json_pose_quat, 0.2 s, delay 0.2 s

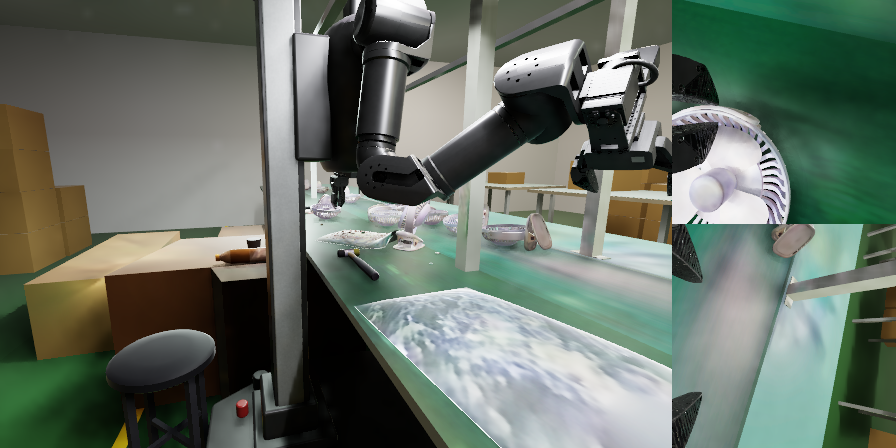R 378 -437 210, 75 32 -58, 39 -92 0, 92. L 161 748 54, -4 14 -99, -96 -29 -1, 14. Camera -282 -860 264, 26 95 -18, 96 -26 -1
{"right": {"position": [0.378, -0.437, 0.210], "rotation": [0.090, -0.871, -0.178, -0.450], "gripper": 0.092}, "left": {"position": [0.161, 0.748, 0.054], "rotation": [0.045, -0.802, 0.593, 0.056], "gripper": 0.014}}

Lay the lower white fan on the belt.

{"left": {"position": [0.160, 0.747, 0.074], "rotation": [0.045, -0.801, 0.595, 0.055], "gripper": 0.000}}
